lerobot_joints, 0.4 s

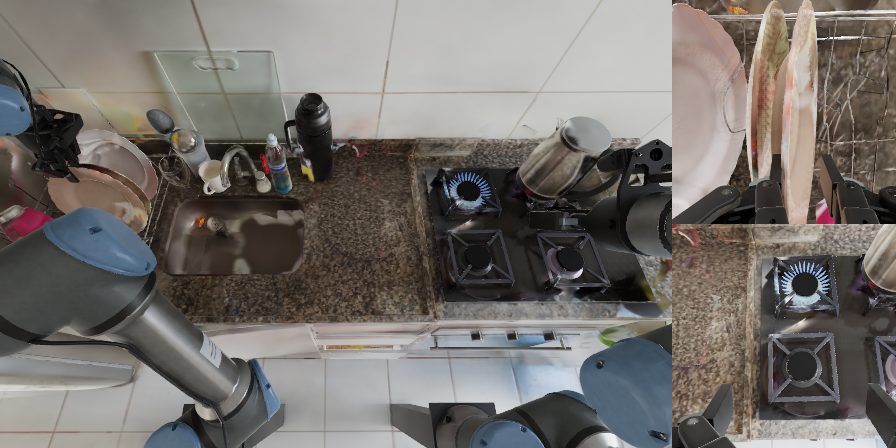R joints -73 -53 -112 -76 82 15, 370 -372 424, 50 1 -87, -1 -100 -1, 88. L joints -51 -121 -61 -92 96 131, 602 666 245, -12 4 -99, -99 4 12, 28. Camera 114 6 915, 45 0 -89, 0 -100 0
{"right_j1.pos": -73.2, "right_j2.pos": -52.9, "right_j3.pos": -111.5, "right_j4.pos": -76.3, "right_j5.pos": 82.2, "right_j6.pos": 14.7, "right_grip.pos": 100, "left_j1.pos": -50.6, "left_j2.pos": -121.2, "left_j3.pos": -60.6, "left_j4.pos": -92.4, "left_j5.pos": 96.1, "left_j6.pos": 131.0, "left_grip.pos": 32}

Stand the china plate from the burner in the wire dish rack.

{"right_j1.pos": -73.2, "right_j2.pos": -52.9, "right_j3.pos": -111.5, "right_j4.pos": -76.3, "right_j5.pos": 82.2, "right_j6.pos": 14.7, "right_grip.pos": 100, "left_j1.pos": -50.6, "left_j2.pos": -121.2, "left_j3.pos": -59.5, "left_j4.pos": -93.3, "left_j5.pos": 96.1, "left_j6.pos": 130.9, "left_grip.pos": 32}
